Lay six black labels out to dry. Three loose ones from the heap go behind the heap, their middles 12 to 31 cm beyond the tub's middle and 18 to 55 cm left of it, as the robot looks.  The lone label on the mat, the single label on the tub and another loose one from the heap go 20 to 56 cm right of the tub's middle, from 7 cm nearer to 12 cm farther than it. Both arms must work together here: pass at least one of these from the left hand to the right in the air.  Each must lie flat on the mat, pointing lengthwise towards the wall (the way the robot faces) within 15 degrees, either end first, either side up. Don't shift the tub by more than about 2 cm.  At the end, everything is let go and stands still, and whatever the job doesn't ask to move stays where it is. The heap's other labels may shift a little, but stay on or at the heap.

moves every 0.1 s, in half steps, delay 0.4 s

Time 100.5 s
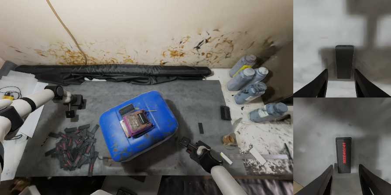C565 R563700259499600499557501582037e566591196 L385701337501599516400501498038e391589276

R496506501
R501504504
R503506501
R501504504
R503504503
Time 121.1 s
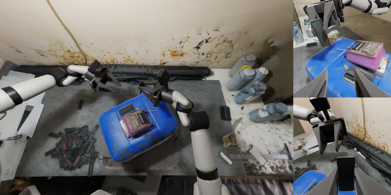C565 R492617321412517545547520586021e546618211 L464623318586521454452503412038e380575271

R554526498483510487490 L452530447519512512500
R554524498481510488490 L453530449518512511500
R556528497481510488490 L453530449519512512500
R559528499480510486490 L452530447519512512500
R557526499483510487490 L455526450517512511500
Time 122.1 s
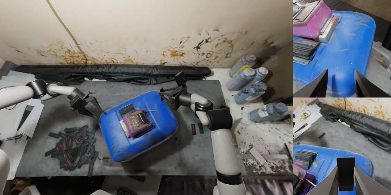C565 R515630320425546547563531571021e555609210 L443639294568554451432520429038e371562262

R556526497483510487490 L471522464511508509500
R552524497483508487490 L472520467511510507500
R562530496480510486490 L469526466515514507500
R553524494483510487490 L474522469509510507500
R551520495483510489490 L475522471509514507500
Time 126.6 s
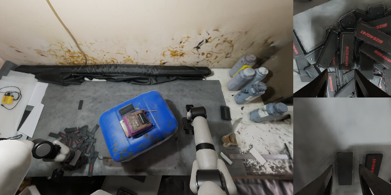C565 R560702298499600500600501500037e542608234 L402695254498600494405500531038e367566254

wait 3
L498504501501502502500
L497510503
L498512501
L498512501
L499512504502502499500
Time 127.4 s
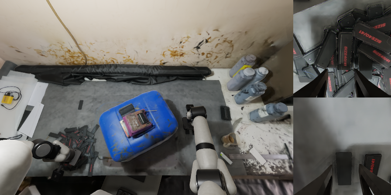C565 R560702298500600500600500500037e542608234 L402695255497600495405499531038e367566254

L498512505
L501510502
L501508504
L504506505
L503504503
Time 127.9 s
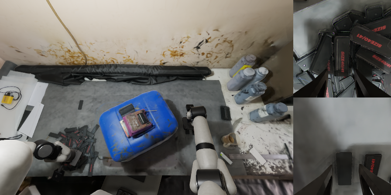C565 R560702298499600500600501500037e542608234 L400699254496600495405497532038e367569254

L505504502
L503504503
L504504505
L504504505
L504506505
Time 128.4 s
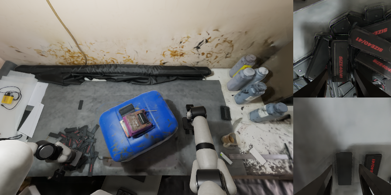C565 R560702298499600500600501500037e542608234 L400701254495600495405497532038e367571253

L500500500500500500500
hold
L502498499
L502496499
L500494500
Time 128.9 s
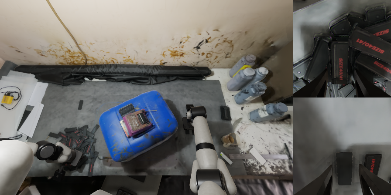C565 R560702298499600500600501500037e542608234 L400702254496600495405498532038e367571253

L501492502
L501494504
L501496502
L501500502
L501500502500500500475
L501498502500500500475
L501498502500500500485
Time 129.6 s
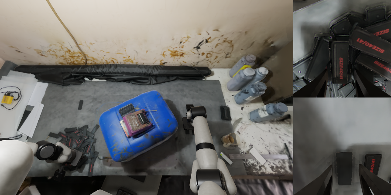C565 R560702298499600500600501500037e542608234 L400701254496600495405498532038e367571253

L499498503500500500492
L499498503500500500492
L498498501500500500492
L498484501
L501468502
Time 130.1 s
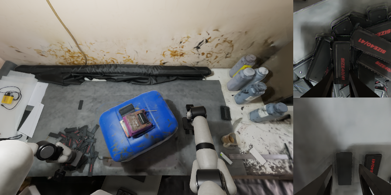C565 R560702298499600500600501500037e542608234 L400702254496600495405498532021e367571253

L501448502
L502436506
L498456505
L498480505
L501494502
L502496499
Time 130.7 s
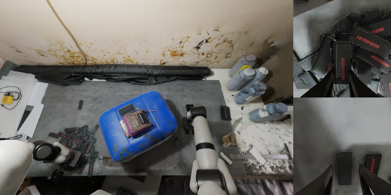C565 R560702298499600500600501500037e542608234 L401694254496600495405498533021e367566253

L502496499
L502496499
L502496499
L502496499
L502496499
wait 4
R499468498 L499486528502496499490
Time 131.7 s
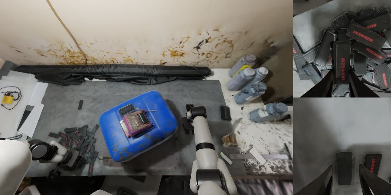C565 R560702298499600500600501500037e543608234 L400692254496600496405498532021e367561253

R497440497 L496474556503492497490
R506442498 L495476559506492498490
R512450485 L495488565506494498490
R506450475 L495500565501494497490
R505444477 L496504573501494497490
R504448473 L502502580504494494490
R499450466 L503502575502494495490
R498454465 L500502572502494495490
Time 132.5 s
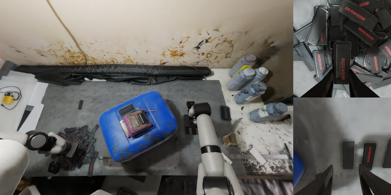C565 R558687297498600501600502501037e548608227 L398688269496600497403497526021e367560255

R512470475498502494500 L505502575502494495490
R515488488 L505504575501492496490
R508496497 L505504575502492495490
R506496498 L507502576507492495490
R506498498 L506502572507492495490
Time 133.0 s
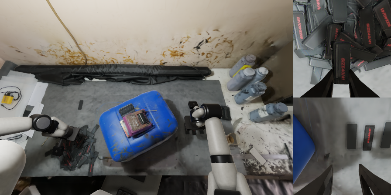C565 R556677292498600500600502500037e552607222 L397689287498600498402499520021e368564257

R506498498 L506502574508492497490
R504498499 L505502576509492497490
R504498499 L507502576511492496490
L506504572509492497490
L506502574509492497490
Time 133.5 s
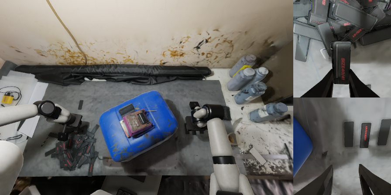C565 R557677292499600500600501500037e553607221 L396689303499600503401499514021e370570260

L509502575510492499490
L509502575510492499490
L508508573512492498490
L505512568512490498490
L508514559509492497490
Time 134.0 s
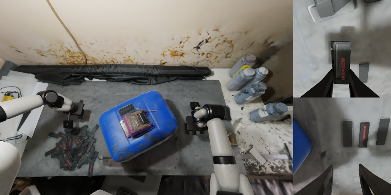C565 R557677291500600500600500500037e553606221 L396690321500599511400499506021e373578264

L509510544506494498490
L511518526
L506524513
L506528506
L508522506
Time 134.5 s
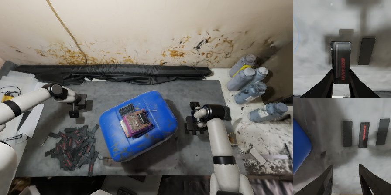C565 R557677291500600500600500500037e553606221 L396692336499598519400499499021e379586267

L508520504
L505518502
L503516503501500497490
L503516503
L505514502
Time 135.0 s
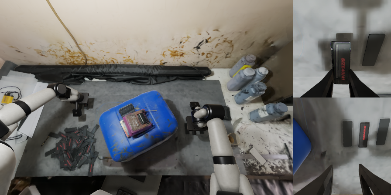C565 R557677291500600500600500500037e553606221 L397697338499598519400499499021e383591269

L504510499501498497518
L504506501501498497518
L502504499501498497514
hold
hold
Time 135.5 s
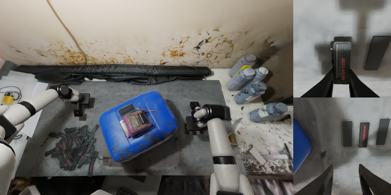C565 R557677291500600500600500500037e553606221 L397700339499598520400499499030e385593270

hold
hold
hold
hold
L502464493
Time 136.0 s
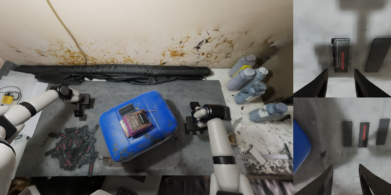C565 R557677291500600500600500500037e553606221 L397700339499598520400499499038e384593269

L503430484498500501500
L495434461495504504500
L486454448495502504500
L494476439494502502500
L497490429492502501500
L498494427492502501500
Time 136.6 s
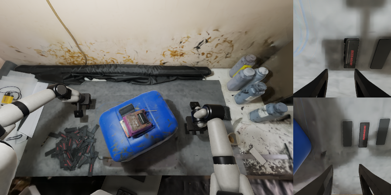C565 R557677291500600500600500500037e553606221 L400690334503598519400503499038e378586267

L500496422492502501500
L495498449
L495496449495502504500
L503494440496502501500
L509494421493502498500
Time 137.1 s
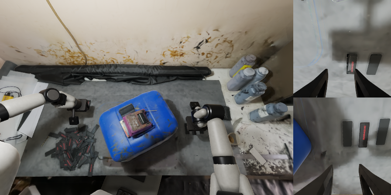C565 R557677291500600500600500500037e553606221 L403688318506599513400506501038e372575263

L497498448
L498498450494500502500
L507496440494502500500
L513496421491504499500
L503498446
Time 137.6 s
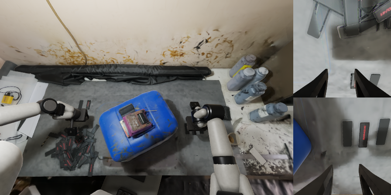C565 R557677291500600500600500500037e553606221 L404688305506599509400506502038e370570260

L502498451
L507498440
L511500420
L502502444
L501500453500498506500
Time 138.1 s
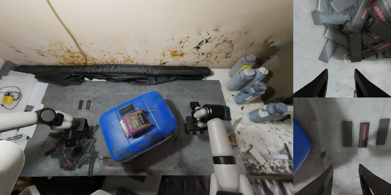C565 R557677291500600500600500500037e553606221 L407688293509599506400509502038e368566258

L506500445503498508500
L515500421
L506502445
L505500452500500506500
L509500446503500508500
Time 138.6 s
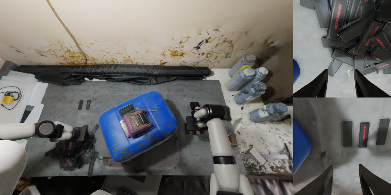C565 R557677291500600500600500500037e553606221 L411689276507600506400507501038e368563255

L518502424500500506500
L506504445
L508502451501500504500
L513500445504498505500
L518500428
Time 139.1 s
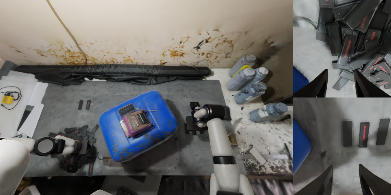C565 R557677291500600500600500500037e553606221 L415690261504600506400504501038e367564253

L512502443
L510510467499500503500
L510518475
L509520476
L501518478501500504500
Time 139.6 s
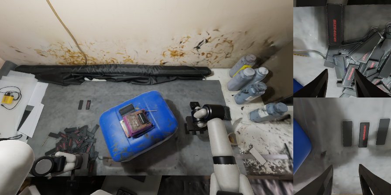C565 R557677291500600500600500500037e553606221 L417691249502600508400502500038e367568251

L500512483
L500510483
L499510485
L497510486
L499510485e508510506
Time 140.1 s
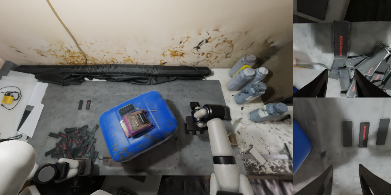C565 R557677291500600500600500500037e553606221 L419695245501600509400501500038e367573250

L498508488e509506507
L501502508
L504496524
L499498504
hold
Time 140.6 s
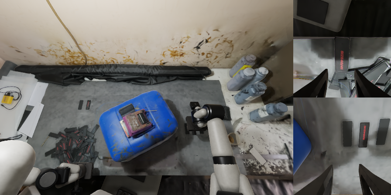C565 R557677291500600500600500500037e553606221 L419698238500600505400500500038e367576250

hold
L499504503499502503500
L499510503
L498514501496504501500
L497514497494504502500
L497514497494504500500
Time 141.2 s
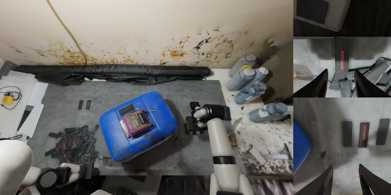C565 R557677291500600500600500500037e553606221 L420698242501600508400501500038e368577251

L499514498
L499512498
L503508497
L502506495
L501506496
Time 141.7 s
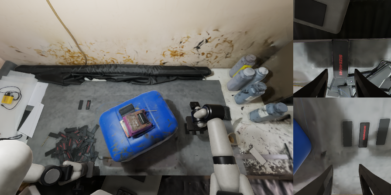C565 R557677291500600500600500500037e553606221 L419702242499600505400499502038e369579251

L500506494
L500506494
L501508491
L501508491
L502506493
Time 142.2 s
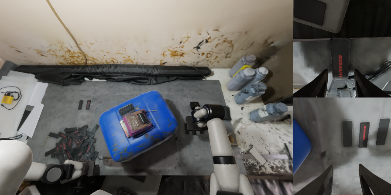C565 R557677291500600500600500500037e553606221 L419703243499600506400499502038e369580251

L500500500500500500500
hold
L500498500
L499496498
L499494498
L499496498
L499498496
L499500496
L499498498500500500475
L499498498500500500475
L497498499500500500485
L499498498500500500492
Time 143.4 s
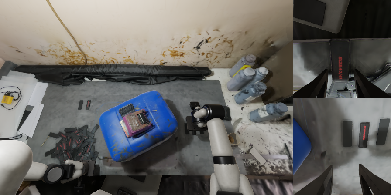C565 R557677291500600500600500500037e553606221 L419704243499600506400499502038e369581251

L499498498500500500492
L499498498500500500492
L499484498
L499468498
L500450500
L498440505
L495460510
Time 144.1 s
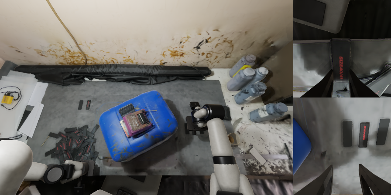C565 R557677291500600500600500500037e553606221 L419703243500600506400499502021e369579251

L493486509
L493498504
L495500504
L493500504
L497500503
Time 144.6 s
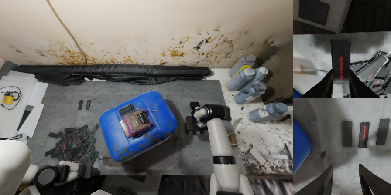C565 R557677291500600500600500500037e553606221 L420694242501600505400501501021e368572251

L496500501
hold
hold
hold
hold
L497486528497500499490
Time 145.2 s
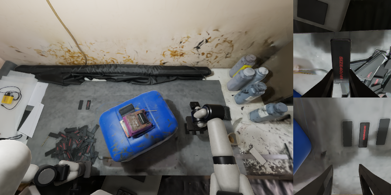C565 R557677291500600500600500500037e553606221 L419694243500600506400500502021e368571252

L494476555497502497490
L495472565498502494490
L499482564497502492490
L498494562493502492490
L494498574494502494490
L499498547
L508498542496500493490
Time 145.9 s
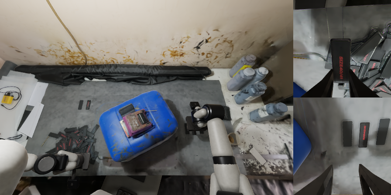C565 R557677291500600500600500500037e553606221 L417691253501600503400501503021e368567253

L504500549493502492490
L498500573496502493490
L504496549498500494490
L507500540496500493490
L506502549492502490490
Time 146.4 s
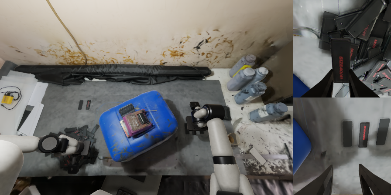C565 R557677291500600500600500500037e553606221 L414691270504600499400504504021e369566256

L499500572495502491490
L506496549497502492490
L510498541496502493490
L508500548491502493490
L503500571493500492490
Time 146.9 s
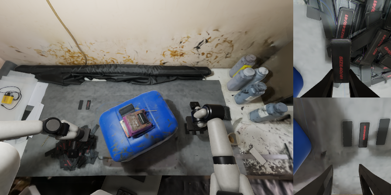C565 R557677291500600500600500500037e553606221 L412691284507600497400507505021e370569259

L512496547497500492490
L514498540501500497490
L511500549504498501490
L505502570505496502490
L504498547
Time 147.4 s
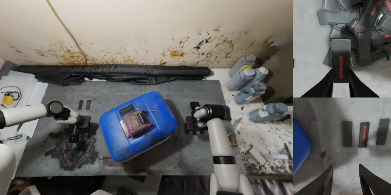C565 R557677291500600500600500500037e553606221 L410691299509599495401510505021e373574263

L507498544504498501490
L506500553505498502490
L503500571506498504490
L509498545
L511498545504500501490
